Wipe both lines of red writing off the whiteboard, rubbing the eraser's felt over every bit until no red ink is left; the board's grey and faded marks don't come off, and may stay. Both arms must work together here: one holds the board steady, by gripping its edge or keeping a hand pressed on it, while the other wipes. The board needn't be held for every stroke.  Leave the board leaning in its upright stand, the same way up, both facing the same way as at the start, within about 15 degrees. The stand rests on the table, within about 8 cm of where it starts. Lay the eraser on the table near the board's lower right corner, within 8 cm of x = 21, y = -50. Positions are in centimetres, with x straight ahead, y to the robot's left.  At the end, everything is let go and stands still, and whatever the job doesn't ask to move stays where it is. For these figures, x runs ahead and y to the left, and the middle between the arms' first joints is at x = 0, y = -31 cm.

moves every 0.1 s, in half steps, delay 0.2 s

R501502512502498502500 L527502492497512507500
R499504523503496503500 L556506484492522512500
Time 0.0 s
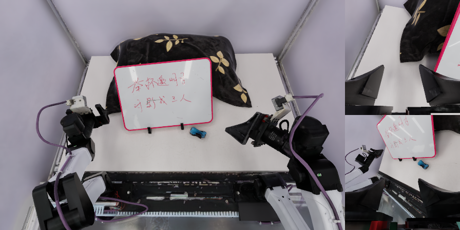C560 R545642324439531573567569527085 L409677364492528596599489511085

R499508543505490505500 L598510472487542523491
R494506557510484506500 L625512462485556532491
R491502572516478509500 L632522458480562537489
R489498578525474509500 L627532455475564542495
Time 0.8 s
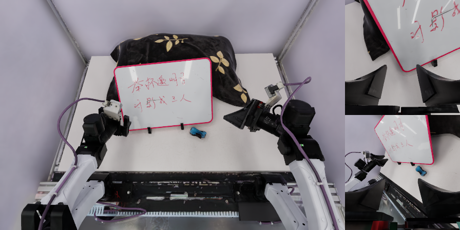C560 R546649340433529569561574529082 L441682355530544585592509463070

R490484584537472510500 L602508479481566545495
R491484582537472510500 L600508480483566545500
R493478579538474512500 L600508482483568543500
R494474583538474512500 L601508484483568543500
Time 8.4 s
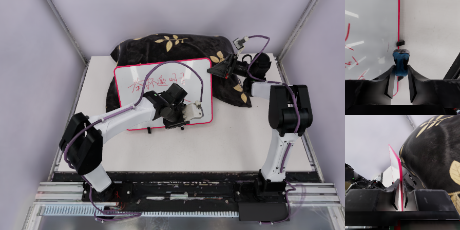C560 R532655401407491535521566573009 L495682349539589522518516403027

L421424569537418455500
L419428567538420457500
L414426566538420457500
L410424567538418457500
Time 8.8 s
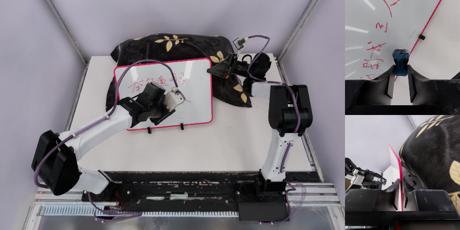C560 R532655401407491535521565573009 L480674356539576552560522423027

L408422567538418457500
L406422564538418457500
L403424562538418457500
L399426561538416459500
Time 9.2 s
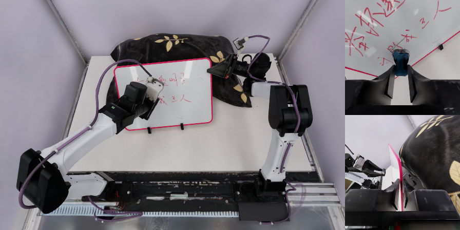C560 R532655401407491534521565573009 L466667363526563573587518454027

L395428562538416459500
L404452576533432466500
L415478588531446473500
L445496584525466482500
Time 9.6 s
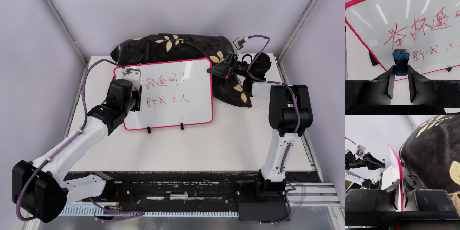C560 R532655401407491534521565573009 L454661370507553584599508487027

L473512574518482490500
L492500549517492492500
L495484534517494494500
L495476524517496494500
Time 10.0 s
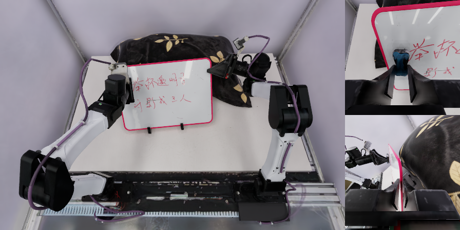C560 R532655401407491534521565573009 L446664380495550587600502505027

L494478520515496495500
L494480518513496495500
L493482516513496495500
L495484513511496495500
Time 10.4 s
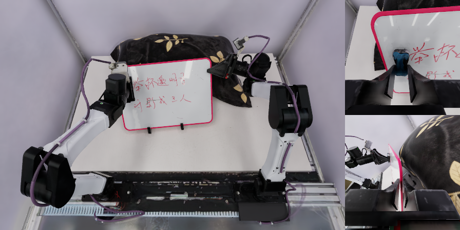C560 R532655401407491534521565573009 L446663381495548588600501505027

L498488511509498496500
L499490506506500499500
L499494504
hold
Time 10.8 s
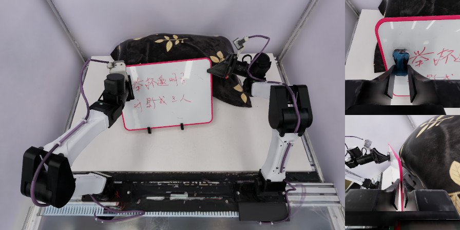C560 R532655401407491534521565573009 L445662383495544590600499507027

hold
hold
hold
L523502509
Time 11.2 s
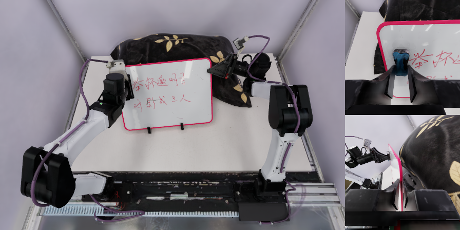C560 R532655401406491534521565573009 L445661384495542590600498507027

L545504519
L579500524
L606492526
L619482521
L616480517
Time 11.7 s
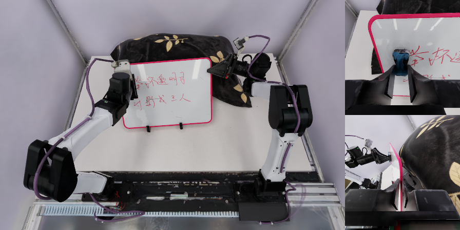C560 R532654401407491534521564574009 L451663385495544590600500506027

L612482514502494498500
L607484513500492500500
L609488511498492500500
L607492509498492500500
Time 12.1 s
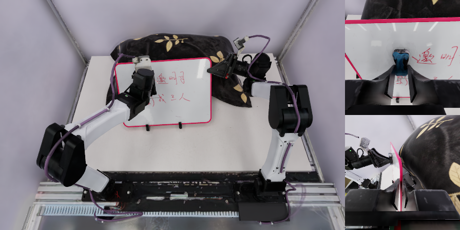C560 R532654401407491534521563575009 L472660389498542591600498503027

L606494507496492501500
L608498505497492503500
L608498505497492503500
L607502503497494503500
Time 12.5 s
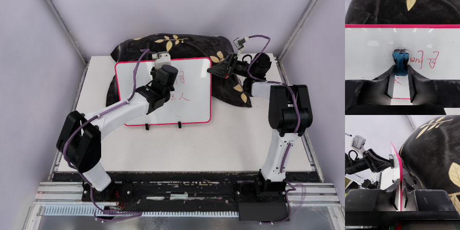C560 R532654401407491535521563574009 L490658392497541591600498504027

L598504501495494503500
L588506499495494505500
L548496469493496506500
L509486437493496508500
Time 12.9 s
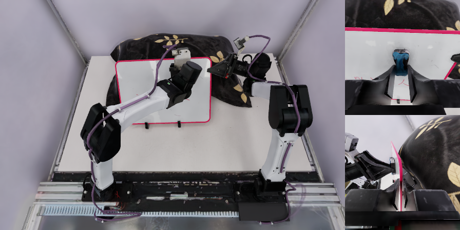C560 R532654401407491535522564574009 L507656394497540591600496505027

L440496413493494508500
L390498401497494507500
L349500409502494502500
L345490430509494494500
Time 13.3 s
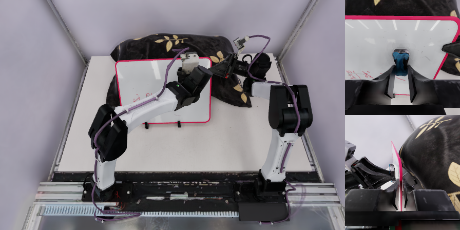C560 R532654401407491535521564573008 L504663384495547588600503504027

L350498449512496491500
L354516459511498494500
L361528455507502496500
L367528454507506496500
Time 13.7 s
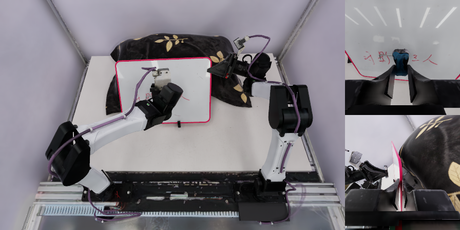C560 R532654401407491535521565573008 L481665373492545589600501508027

L377534472507508494500
L386542486507508496500
L432542517506510499500
L474538539506514499500
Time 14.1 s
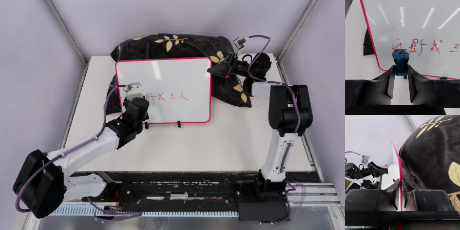C560 R532654401407491535521565573008 L455674365490545589599500512027

L511510541508516498500
L519498529508514498500
L515490513506510499500
L510492508504506499500
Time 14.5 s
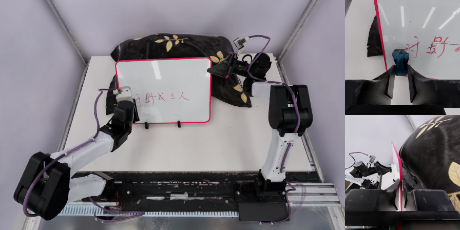C560 R532654401407491535521565573008 L448680369492544589600499509027

L505496503
L502498502
hold
hold
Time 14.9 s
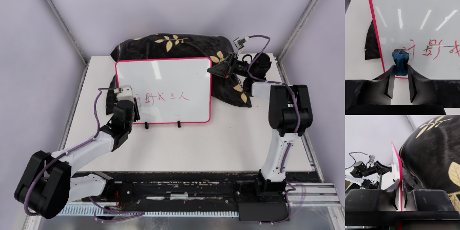C560 R532654401407491535521565573008 L449679369495543590600498507027

hold
L496500517500504500500
L493500532500508500500
L490500547500512500500
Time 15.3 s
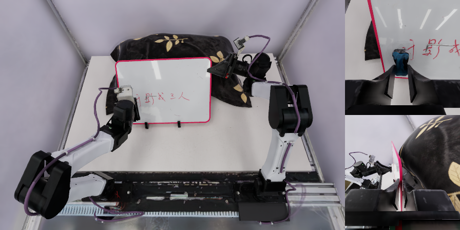C560 R532654401407491535521565573008 L449679369495543590600498506027

L496494556502516500500
L536476549506516499500
L570464540509514496500
L603462529509510496500
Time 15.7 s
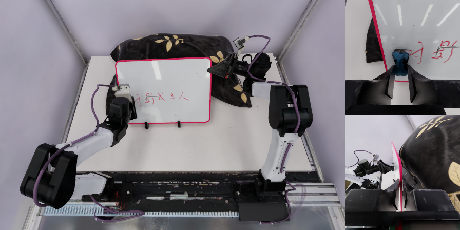C560 R532654401407491535521565573008 L445683374496546588600500504027

L624466522507506496500
L627470517505498497500
L616474515503492497500
L609480511500490498500
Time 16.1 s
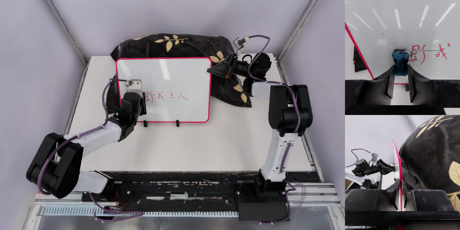C560 R532654401407491535521565573008 L462679378505543590600500494027

L606484507500488498500
L606488505498488498500
L609490502498488498500
L609492502498490498500
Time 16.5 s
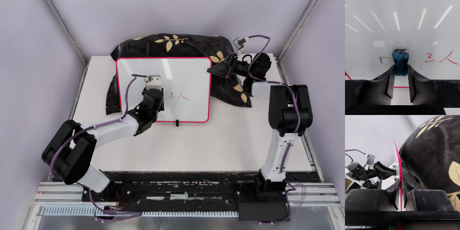C560 R532654401407491535521565573008 L478676380505542591600500494027

L607494503496490499500
L607494501496490501500
L609494501496492501500
L602496500498492498500
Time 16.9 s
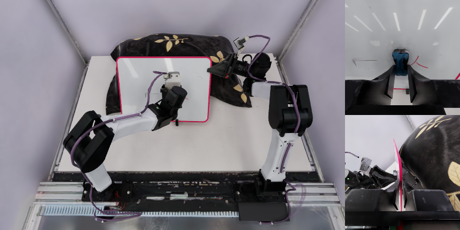C560 R532654401407491535521565573007 L499674381504542591600500496027

L596502497498494498500
L553492470496494499500
L513478446496492501500
L483452403498492502500
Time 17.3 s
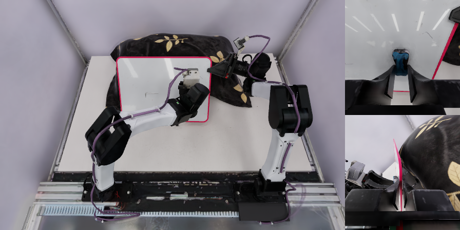C560 R532654401407491535521565573007 L515671382505541591600498496027

L471420371507492503500
L466390346515492501500
L464380338520490500500
L455392344521488502500
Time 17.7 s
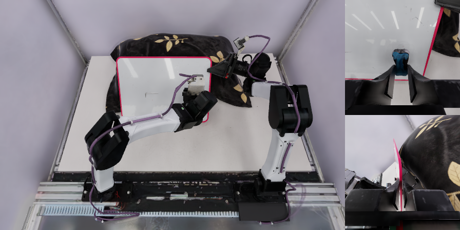C560 R532654401407491535521565573007 L516665366506541591600499494027

L446412348518484508500
L443432371517484511500
L444434396517484511500
L446442440516484507500
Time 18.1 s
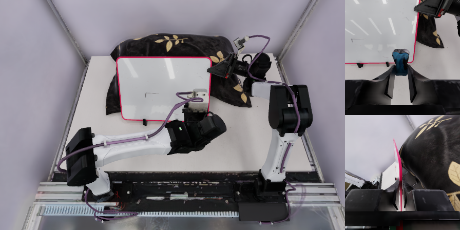C560 R532654401407491535521565573007 L516652344509535593600496492027

L449454474514484507500
L456468495512486508500
L465472500511490506500
L473472500511492506500
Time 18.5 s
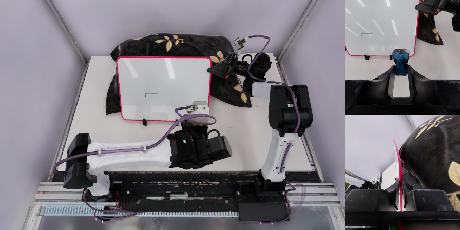C560 R532654401407491535521565573007 L513648334505533594600497496027

L478472501511494506500
L482474500509496504500
L485482499507498505500
L491490496
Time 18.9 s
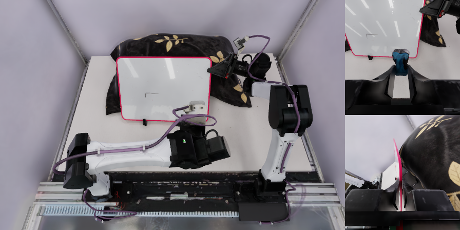C560 R532654401407491535521565573007 L511646335501530595600498499027

R500500500500500502504 L495492497
L497494497
L498494498
L500496500
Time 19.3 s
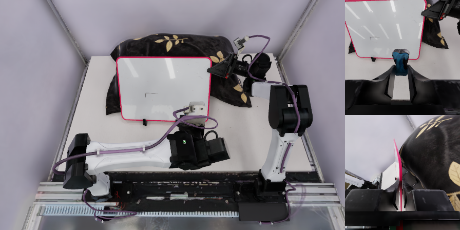C560 R532654401407491535521564573007 L510645334500528596600501500027

hold
hold
L504502499
L504504499
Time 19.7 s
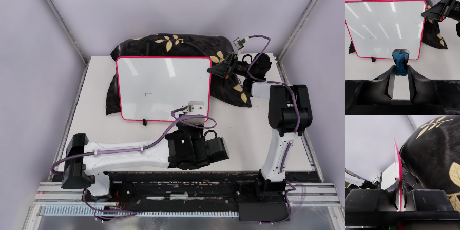C560 R532654401407490534520564574007 L509644334500527596600500500027

L504504499
L504504499
L504504499
L504504499
L504504499
L502504500
L502504500
L502502500
R500502500498502498519 L516522500489508505500
R500502500498502498519 L531540499477518509500
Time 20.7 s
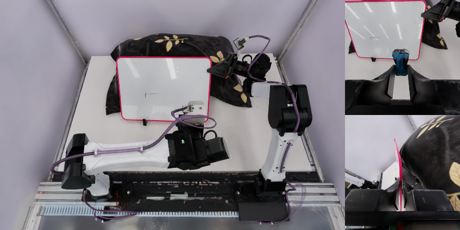C560 R532654401407490534520564574007 L509644334500527596600500500027

R500502500498500498535 L553570500459532517500
R502502500498502500521 L570594501444542527500
R532502489498502500514 L581616505436548533500
R561506478 L588626501430554534500
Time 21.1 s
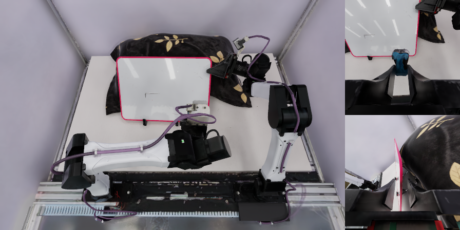C560 R531654401406490534520564574044 L514649333509540591599503489027

R588504470 L590630492428558534500
R606492468 L588626489425560533500
R580482474 L585622485425560531500
R542478478504496501500 L576624481423562533500
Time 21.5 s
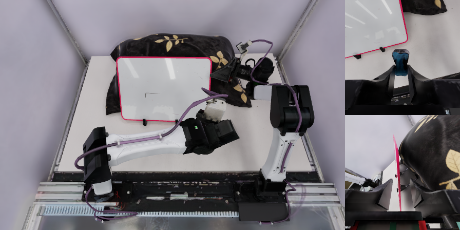C560 R538658398407491535521566572045 L526663335518564574594510469027

R513478483504494499500 L565640478422560536500
R501482485 L556654473422560538500
R502484489 L530658471437548532500
R502484491 L503656469451536527500
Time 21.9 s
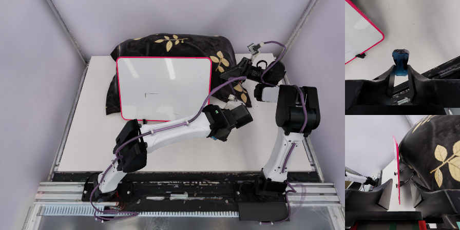C560 R546658397407491536522565573045 L542679336524586545582507443027

R503484493 L481618469465524520500
R503484495 L485580481477514509500
R503488497 L486552491485508505500
R502492500 L489542496488504503500
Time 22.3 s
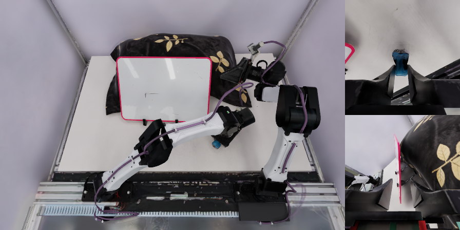C560 R546657396406491534520565573045 L545698333519595523571503429027

L490532500490502502500
R502502502 L488532501490500502500
R502504502 L488530501491500504500
R500504502 L486528501491500504500
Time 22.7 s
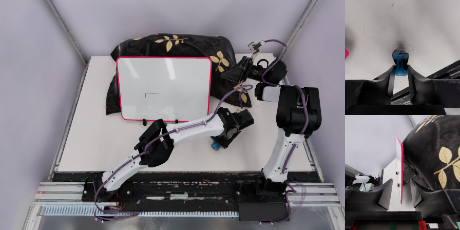C560 R546655395406491534520564574045 L545700332519596522569502428027

R500504502 L488524503493500504500
L490522500495500503500
L495518497
L499510494
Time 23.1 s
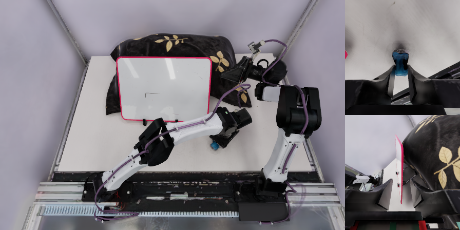C560 R546655395406491534520564574045 L544702333519596519570501428027

L503502497
L502498498
L502496498
L502496498
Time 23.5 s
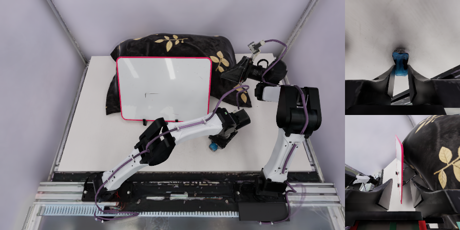C560 R546655395406491534520564574045 L543704333518597518570500428027

L502496498
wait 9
L500498500500500500530
L500498500500500500530
L500498500500500500523
hold
hold
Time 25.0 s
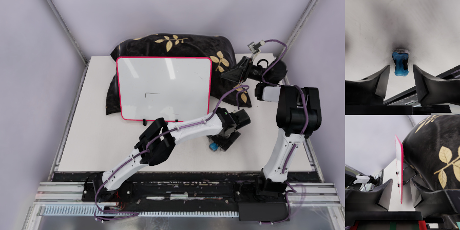C560 R546655395406491534520564574045 L543704333518597518570500428055

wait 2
L497480497
L492460493
L487430488
L484400485
L488384484
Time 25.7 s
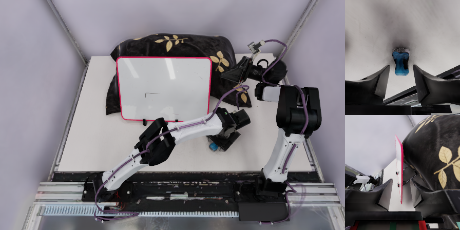C560 R546655395406491534520564574045 L542704332515597517570501428056

L490378484503500493500
L495402485503500493500
L495432487
L493460487
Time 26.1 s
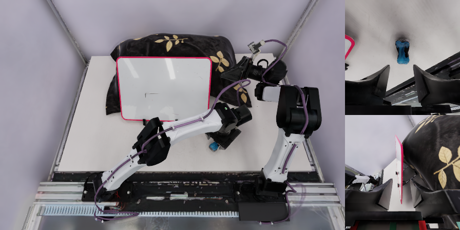C560 R546655395406491534520564574045 L541692332517597517569501428056

L495468489
L500468490
L502468491
L505468493503500493500
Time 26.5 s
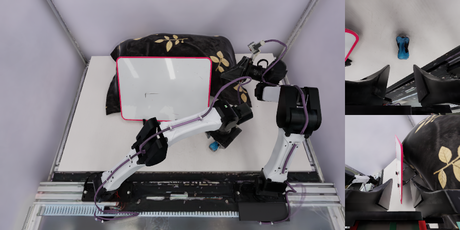C560 R546656395406491534520565574045 L540691331515597516569501428056

L503470497503500493500
L504478499
L502494502
L500508502
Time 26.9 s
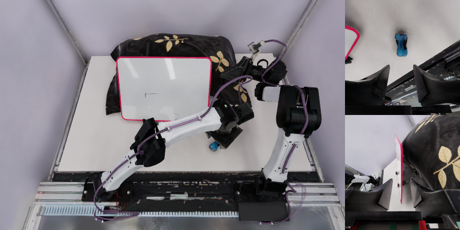C560 R546656395406491534520565574045 L540686330518597518569500428056

L500512502
L500512500
L500512500
L500512500
L500512500
L500512500
L500512500
L500512500
L500512502
L500510500
L500510500
L500510500
L500510500
L500508502
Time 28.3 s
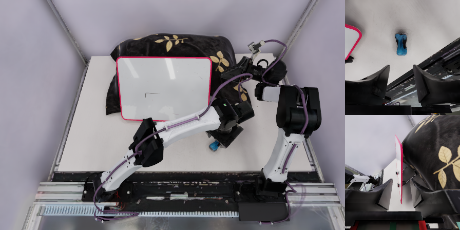C560 R546656395406491534520565574045 L540686330518597518569500428056

hold
hold
hold
hold
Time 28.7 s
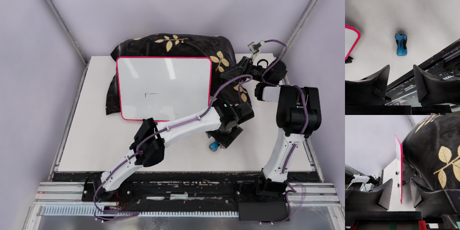C560 R546656395406491534520565574045 L540687330518597517569500428056

hold
hold
hold
hold
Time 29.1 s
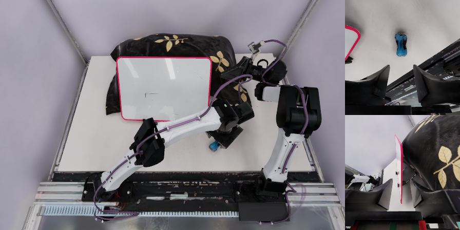C560 R546656395406491534520565574045 L541687330518597517569500428056

hold
hold
hold
hold
